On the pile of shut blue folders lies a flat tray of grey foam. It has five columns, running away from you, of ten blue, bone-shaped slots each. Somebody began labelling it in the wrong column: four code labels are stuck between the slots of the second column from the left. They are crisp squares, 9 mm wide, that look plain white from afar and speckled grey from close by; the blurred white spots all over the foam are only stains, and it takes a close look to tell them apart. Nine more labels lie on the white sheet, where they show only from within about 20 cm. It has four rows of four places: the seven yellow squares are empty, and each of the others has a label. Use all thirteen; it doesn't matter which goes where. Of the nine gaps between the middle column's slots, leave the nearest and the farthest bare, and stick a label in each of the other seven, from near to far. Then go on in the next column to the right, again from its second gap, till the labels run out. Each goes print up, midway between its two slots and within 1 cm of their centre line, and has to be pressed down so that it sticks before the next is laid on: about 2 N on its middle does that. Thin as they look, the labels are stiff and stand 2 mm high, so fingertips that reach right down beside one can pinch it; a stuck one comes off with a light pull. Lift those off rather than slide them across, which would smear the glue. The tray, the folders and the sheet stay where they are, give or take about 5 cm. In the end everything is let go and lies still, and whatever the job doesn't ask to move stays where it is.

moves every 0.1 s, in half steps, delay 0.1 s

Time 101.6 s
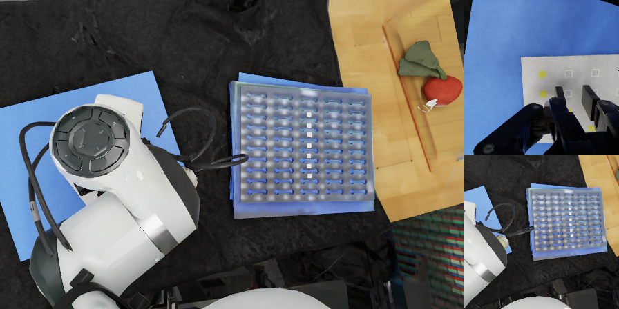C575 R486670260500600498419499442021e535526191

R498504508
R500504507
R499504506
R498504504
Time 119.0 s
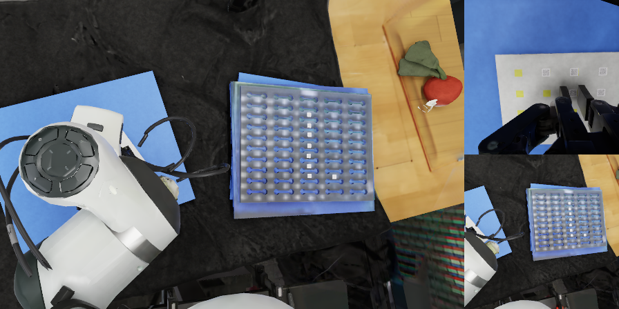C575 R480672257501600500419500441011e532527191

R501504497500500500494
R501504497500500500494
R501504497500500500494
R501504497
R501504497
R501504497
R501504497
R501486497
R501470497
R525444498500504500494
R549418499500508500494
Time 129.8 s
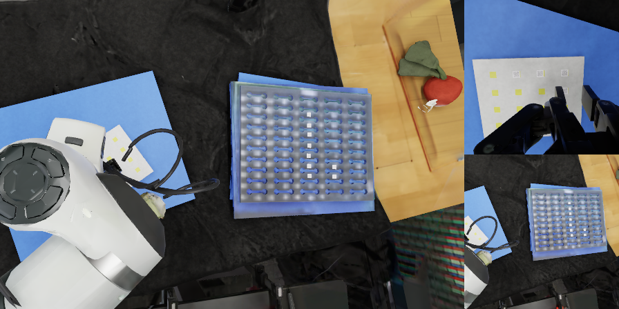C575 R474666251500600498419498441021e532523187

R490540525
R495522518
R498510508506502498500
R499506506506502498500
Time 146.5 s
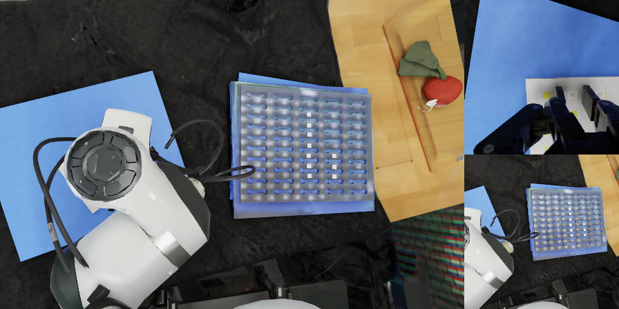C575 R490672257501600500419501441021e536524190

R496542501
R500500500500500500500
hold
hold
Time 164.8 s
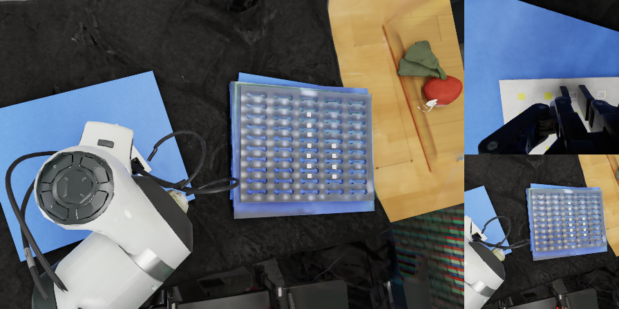C575 R484672253501600501419501441009e533524188

R500504500500500500494
R500504500500500500494
R500504500500500500494
R500504500
R500504500
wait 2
R500488500
R500472500
R524444503500504500494
R549418509498508501494
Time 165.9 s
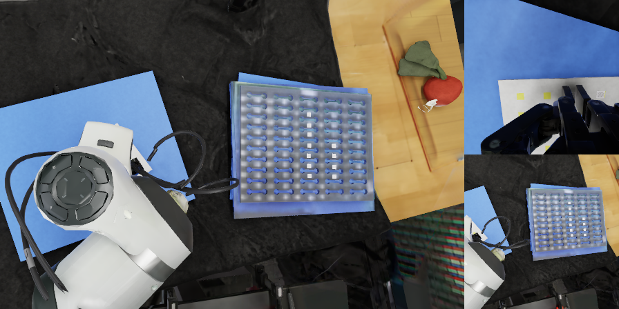C575 R484672253501600502419502441006e534523188

R598408515498516501494
R638408517496520501494
R667424517494522499494
R676438516493524500494
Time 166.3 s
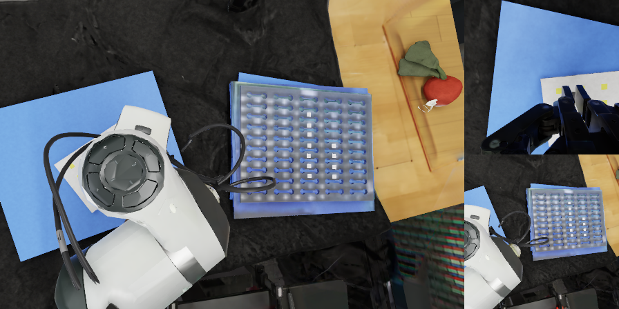C575 R498662258501600504414502449006e539518182

R676452516494524502494
R674460517494526502494
R670468518493526504494
R668472519493526504494
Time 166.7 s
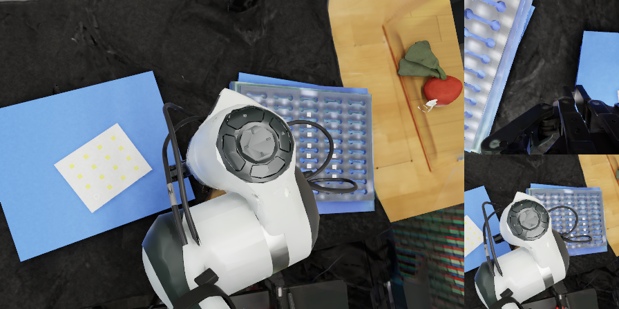C575 R527657264502600503407503463006e546515177

R666476523493526504494
R663480529493524504494
R659484534494524506494
R656492541493524507494
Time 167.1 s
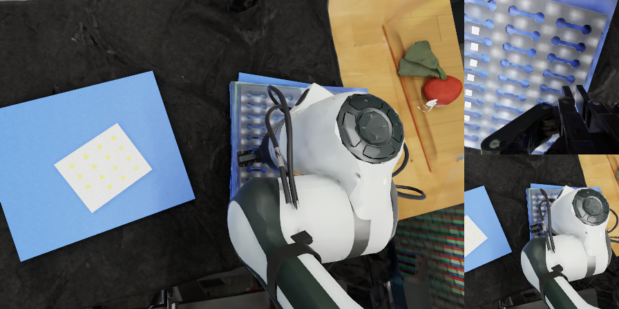C575 R555655267504600503403504478006e553515176

R647502542494524509494
R638512546494522509494
R622518544494520509494
R608522544495518511494
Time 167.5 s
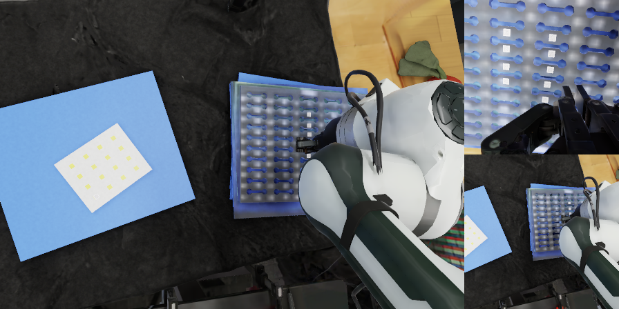C575 R581654271504600502400505492006e559517179

R588526540495514511494
R576528539495512511494
R552534533495508511494
R533538529495504511494
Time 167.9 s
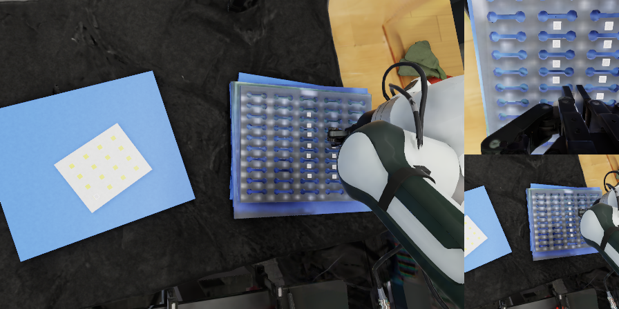C575 R597658274504600501400504501006e565522185

R510534522497500509494
R499528520497498509494
R492518517498498508494
R492510517498498508494
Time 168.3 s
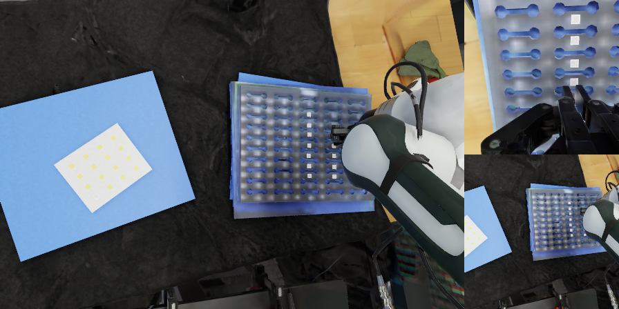C575 R601664275503600500400503503006e568526189

R492502517500498507494
R493500519500498507494
R492498517500498507494
R492498517500498507494
R491498515500498507494
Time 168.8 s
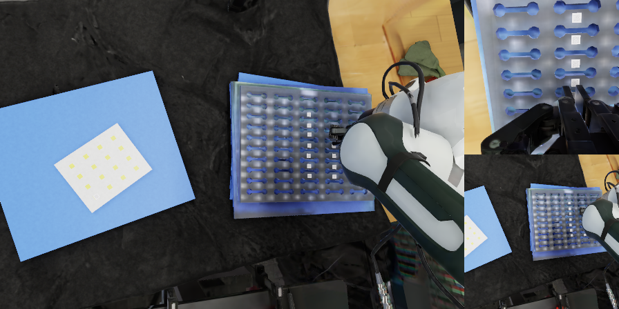C575 R601665276503600500400503503006e568527190

R492498513500498507494
R493500507499498506494
R492500503
R496500501
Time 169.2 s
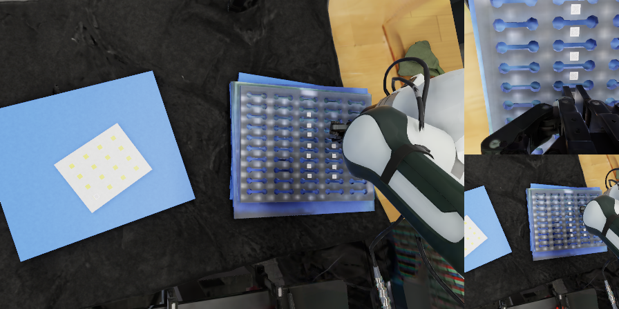C575 R600665278501600500400501503006e569528190

hold
hold
hold
hold
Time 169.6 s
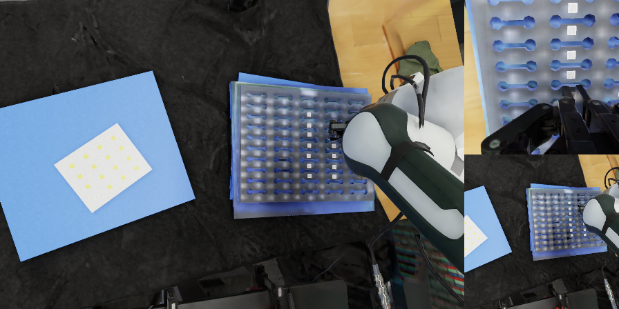C575 R600665278500600500400500502006e569528191

hold
hold
hold
hold
R499498498500500500514
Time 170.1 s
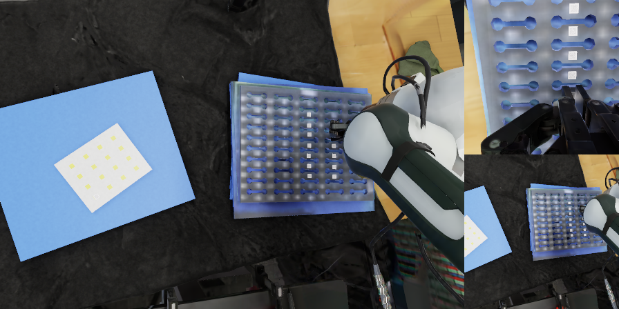C575 R600665278500600500400500503006e569528190

R499498498500500500505
R499498498500500500510
hold
hold
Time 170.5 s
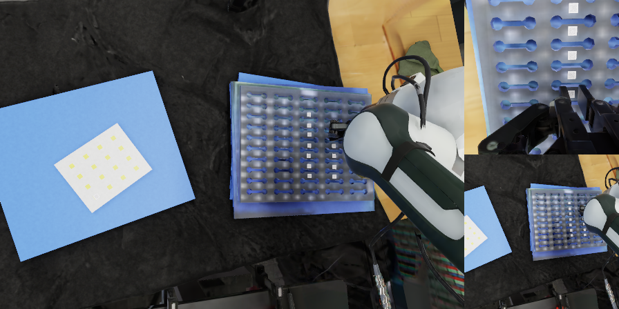C575 R600665278500600500400500503014e569528190

hold
hold
hold
R499498498500500500483
R499498498500500500483
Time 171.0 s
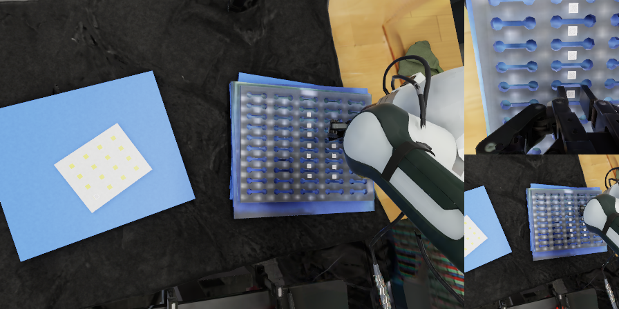C575 R600665278500600500400500503015e569528190

R499498498500500500486
hold
R500502500
R501508504
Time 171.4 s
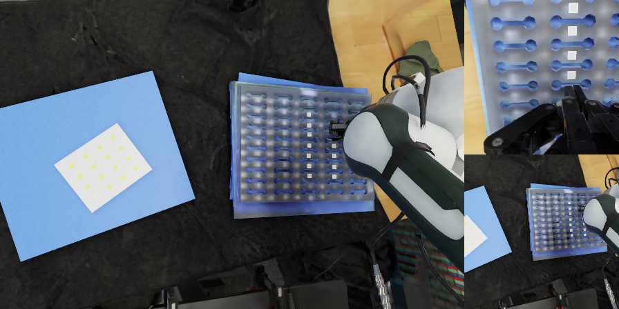C575 R600665278500600500400500502000e569528190

R502514506
R502514506
R502520506
R502524506
R503528508
R503532508
R503536508
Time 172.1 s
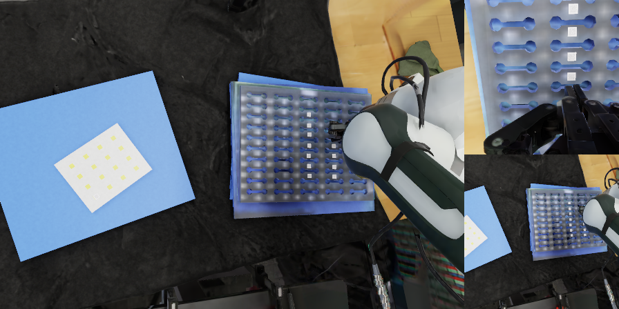C575 R600665278500600499400500502000e569528190

R503540508
R503546508
R500500500
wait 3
R497484499
R494468499
R460454490500494500500
R426442479500488500500
R377446466500482500521
R344450452499476498521
